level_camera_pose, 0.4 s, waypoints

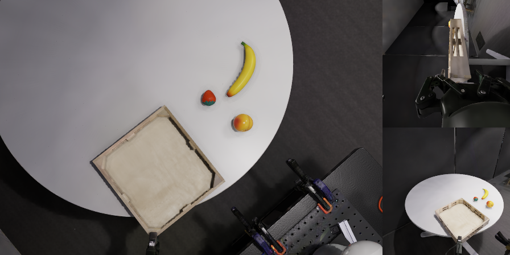R -110 1454 -155, 10 0 99, 1 100 -1, 84. Camera 1480, 0 99 11, 100 0 0
R473863211510500599501600499084

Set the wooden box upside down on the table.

R472863212508500600500600500040
